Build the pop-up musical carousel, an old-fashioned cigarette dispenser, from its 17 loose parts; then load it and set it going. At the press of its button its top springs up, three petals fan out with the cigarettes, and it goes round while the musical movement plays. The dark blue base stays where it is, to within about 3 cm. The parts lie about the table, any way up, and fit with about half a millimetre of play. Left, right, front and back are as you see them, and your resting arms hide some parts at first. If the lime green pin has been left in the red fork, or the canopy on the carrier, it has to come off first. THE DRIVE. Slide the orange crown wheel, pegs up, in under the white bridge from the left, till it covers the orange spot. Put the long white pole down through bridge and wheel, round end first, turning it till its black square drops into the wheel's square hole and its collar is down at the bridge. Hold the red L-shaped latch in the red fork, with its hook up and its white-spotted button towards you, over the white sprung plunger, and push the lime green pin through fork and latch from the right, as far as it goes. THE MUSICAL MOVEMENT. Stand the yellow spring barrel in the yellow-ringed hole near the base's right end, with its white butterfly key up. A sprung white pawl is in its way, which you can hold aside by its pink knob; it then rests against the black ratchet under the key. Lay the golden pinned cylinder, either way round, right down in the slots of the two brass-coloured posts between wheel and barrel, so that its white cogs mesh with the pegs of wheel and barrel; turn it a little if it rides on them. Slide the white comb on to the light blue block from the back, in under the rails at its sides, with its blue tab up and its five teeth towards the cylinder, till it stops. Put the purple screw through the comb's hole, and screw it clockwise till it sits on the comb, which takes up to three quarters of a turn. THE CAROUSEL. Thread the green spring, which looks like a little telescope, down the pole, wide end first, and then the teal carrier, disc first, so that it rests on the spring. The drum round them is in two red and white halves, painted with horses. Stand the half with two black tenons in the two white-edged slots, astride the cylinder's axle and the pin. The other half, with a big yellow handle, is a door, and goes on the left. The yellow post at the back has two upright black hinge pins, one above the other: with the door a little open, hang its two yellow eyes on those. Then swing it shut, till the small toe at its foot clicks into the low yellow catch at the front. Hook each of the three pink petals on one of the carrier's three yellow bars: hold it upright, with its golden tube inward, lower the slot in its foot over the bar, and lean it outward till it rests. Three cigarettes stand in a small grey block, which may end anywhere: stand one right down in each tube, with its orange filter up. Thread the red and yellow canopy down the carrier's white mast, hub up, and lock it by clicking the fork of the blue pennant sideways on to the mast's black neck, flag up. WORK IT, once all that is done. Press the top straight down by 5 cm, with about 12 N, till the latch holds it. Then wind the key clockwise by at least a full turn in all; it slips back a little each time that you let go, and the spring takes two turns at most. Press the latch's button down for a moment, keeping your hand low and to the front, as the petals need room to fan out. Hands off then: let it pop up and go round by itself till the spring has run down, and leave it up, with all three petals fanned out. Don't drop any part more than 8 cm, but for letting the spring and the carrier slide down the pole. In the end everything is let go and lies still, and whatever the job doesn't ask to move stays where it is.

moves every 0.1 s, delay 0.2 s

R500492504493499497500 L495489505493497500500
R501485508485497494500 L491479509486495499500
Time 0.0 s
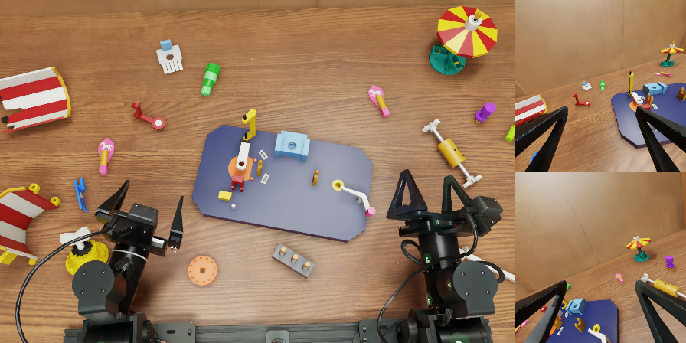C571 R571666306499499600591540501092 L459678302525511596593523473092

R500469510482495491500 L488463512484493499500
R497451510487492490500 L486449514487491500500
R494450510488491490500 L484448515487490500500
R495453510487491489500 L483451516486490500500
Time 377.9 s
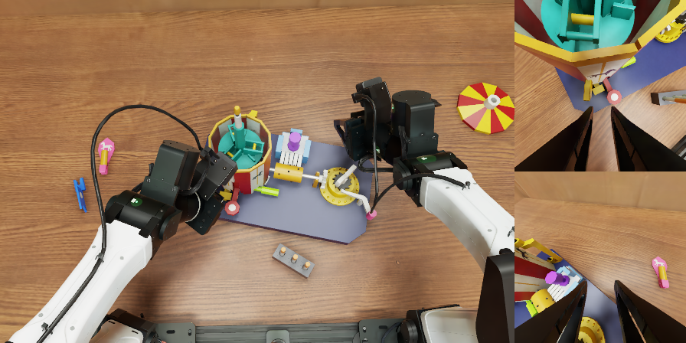C571 R547691344463566566591510540041 L482693302534588533575496434025

R543518514498511490505 L486457497513495492500
R543519513497511490500 L485455492514494491500
R543522512497511490500 L485459488514494490500
R544521512498510490500 L485465484513494491500
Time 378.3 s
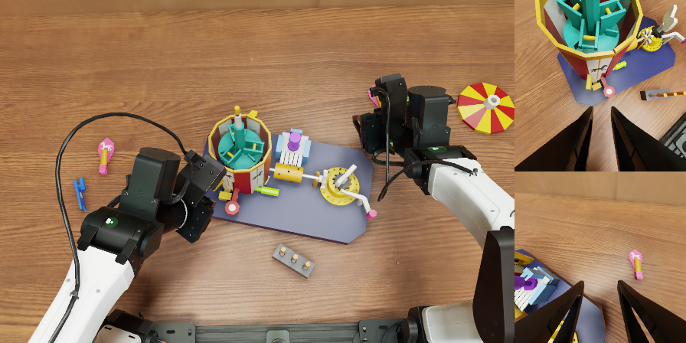C571 R559697348476571567595504530045 L479682298541581543576495436025

R542521510498510490500 L485471484511494492500
R533525515498508491500 L486471483512493493500
R524528521499506493500 L485470483513493493500
R518527521499505495500 L486474486512493494500
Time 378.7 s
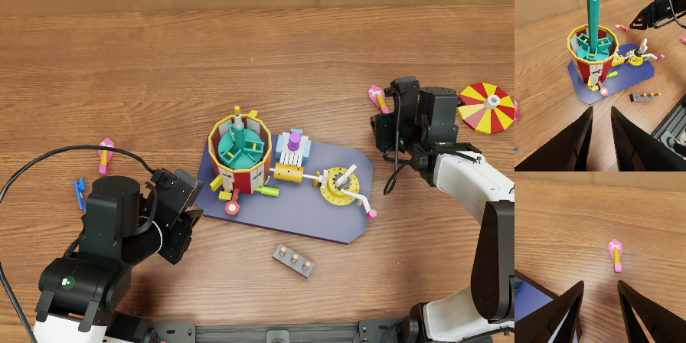C571 R569705351487574566598498522045 L475670291548569554578494438025

R515518511499504496500 L486473486514493496500
R512506506500503496500 L486474486513494497500
R511499504501502497500 L486473487514494498500
R511498504501502497500 L490476493512496500500
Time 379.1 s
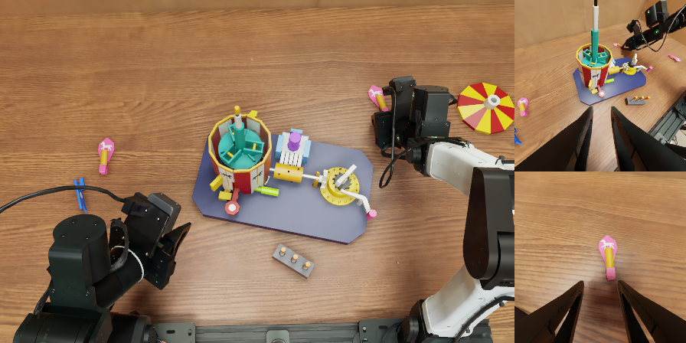C571 R571712355490575565598496520045 L472663283549557565582495443025

R510499503501502497500 L493475494513498501500
R510500502501502498500 L492474495513497503500
R508500502 L492474495513497503500
R505501500 L493475495512498504500
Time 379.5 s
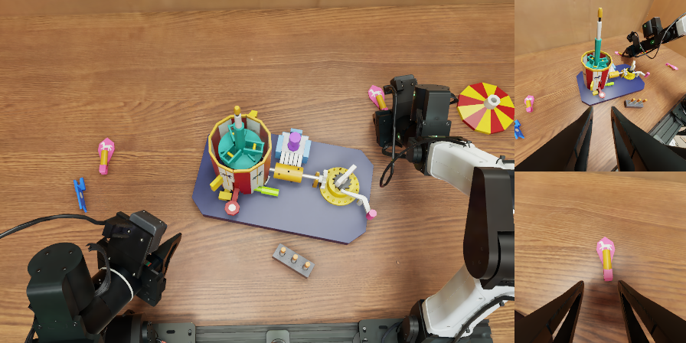C571 R572711356491574566598494519045 L469660280548551571584496446025

R502501500 L494478496511499504500
L496478496512500505500
L497477497512501506500
L498477496512502506500
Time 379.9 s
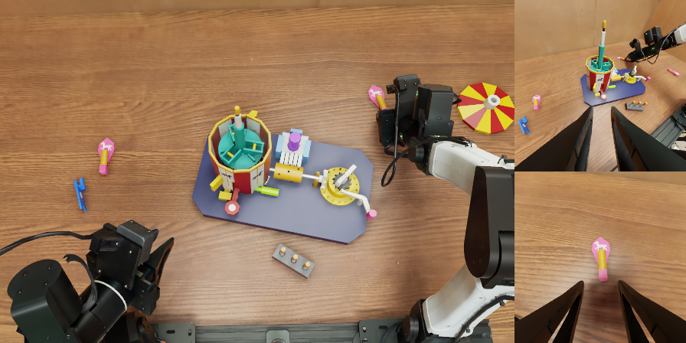C571 R573712356492575566598493519045 L468657277546547576587496450025

L498479499512502507500
L497482502511504507500
L497485502509505508500
L496486503509504509500
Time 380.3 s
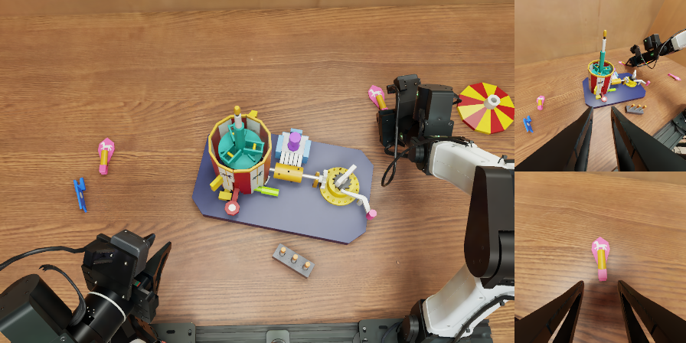C571 R573712356493575566598493518045 L468654275545543578588496452025

L495487504510504510500
L495489504508503510500
L494491504506502509500
L494492503505501508500
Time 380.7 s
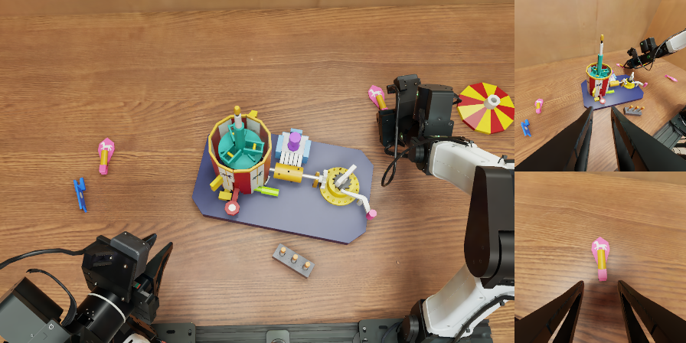C571 R573712356493575566598493518045 L469653276546540579587499450025

L495496502502500505500
L496498501
L498500500
hold
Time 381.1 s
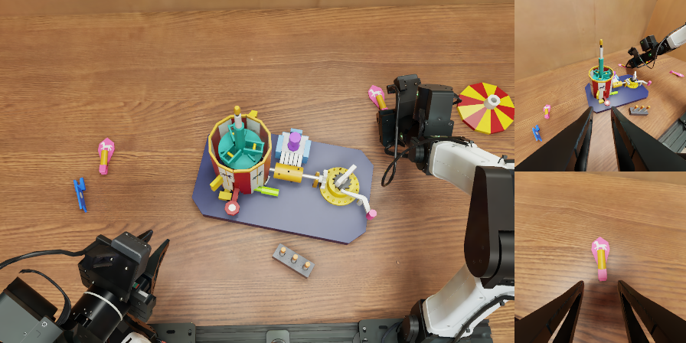C571 R573712356493575566598493518045 L467651276545540580585507448025

hold
hold
hold
hold
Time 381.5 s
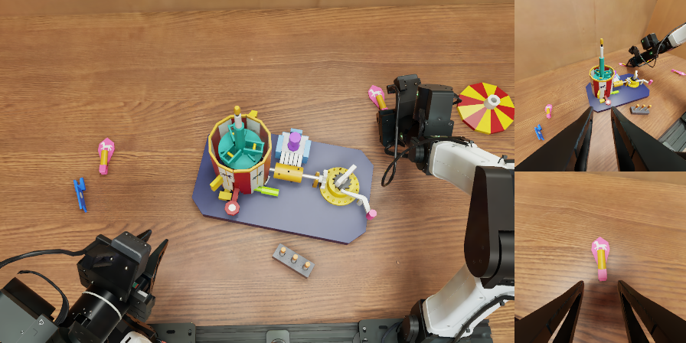C571 R573712356493575566598493518045 L467651276544541580586508449025

hold
hold
hold
hold
